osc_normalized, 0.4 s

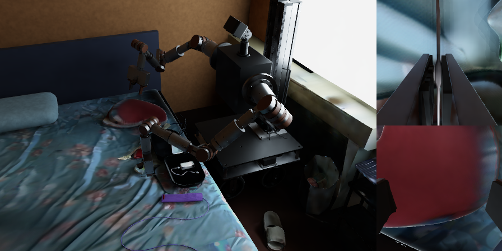R 467 -455 205, 27 2 -96, 59 -79 15, 72. L 552 178 46, -2 0 -100, -14 -99 0, 5. Camera 821 1538 1290, -28 -78 -56, -94 34 0

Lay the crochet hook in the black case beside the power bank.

[0.000, 0.000, 0.000, 0.000, 0.000, 0.000, -1.00, -0.116, -0.184, 0.264, -0.006, 0.002, -0.237, 1.00]
